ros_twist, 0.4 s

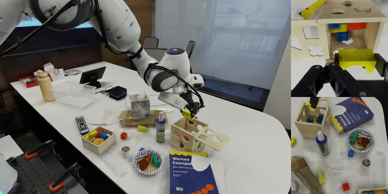R 717 -282 223, 35 -6 -94, 16 99 0, 61. Camera 39 -579 669, 69 57 -44, 63 -77 -1

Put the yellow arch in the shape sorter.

twist: {linear: {x: 0.075, y: -0.015, z: -0.070}, angular: {x: 0.00, y: 0.02, z: 0.05}}
gripper: {position: 0.021}
